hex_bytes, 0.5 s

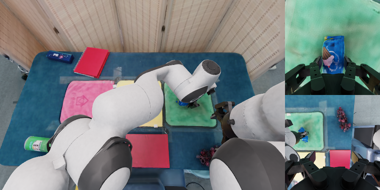R 218 436 66, 2 100 4, -3 4 -100, 85. L 236 737 288, 0 100 0, 35 0 -94, 50. Camera 761, -2 91 40, 100 2 0

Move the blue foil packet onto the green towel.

8008008008008008000038068016027F47FB80200A
